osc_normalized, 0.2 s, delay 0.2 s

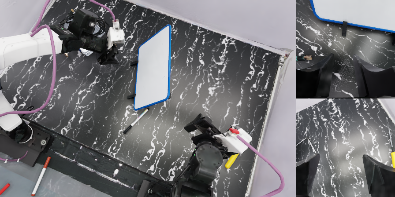R 265 -313 193, 92 -20 -33, -28 -93 -23, 88. L 418 107 84, 37 -67 -64, -86 -50 2, 41. Camera 84 -164 822, 28 11 -95, 39 -92 1

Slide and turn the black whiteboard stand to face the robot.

[0.000, 0.000, 0.000, 0.000, 0.000, 0.000, -1.00, 0.027, -0.027, -0.018, 0.008, 0.011, -0.037, 0.10]
